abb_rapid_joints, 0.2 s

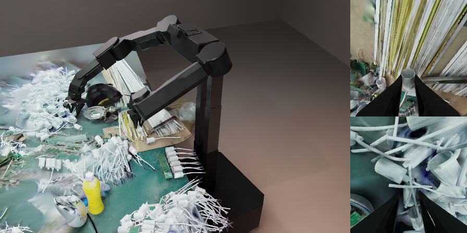R joints -56 43 80 -43 -54 27 43, 638 -431 24, 21 -5 -98, 60 -78 17, 40. L joints 64 5 -119 91 64 25 -75, 386 -93 51, 11 12 -99, -99 -8 -12, 25. Torso joints 40. Base. Camera 992 1415 1217, -40 -72 -56, -88 48 0
T_ROB_R: MoveAbsJ [-55.5,42.5,80.4,-42.8,-53.6,27.1,43.3], vmax, fine, tool0;
T_ROB_R: g_MoveTo 40.0;
T_ROB_L: MoveAbsJ [64.0,5.2,-118.5,91.2,63.6,24.5,-74.6], vmax, fine, tool0;
T_ROB_L: g_MoveTo 25.1;
Set_torso [40.0];
Set_base [0.0,0.0,0.0];

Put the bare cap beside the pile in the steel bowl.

T_ROB_R: MoveAbsJ [-55.5,42.1,80.5,-42.0,-53.5,27.3,43.0], vmax, fine, tool0;
T_ROB_R: g_MoveTo 40.8;
T_ROB_L: g_MoveTo 19.6;
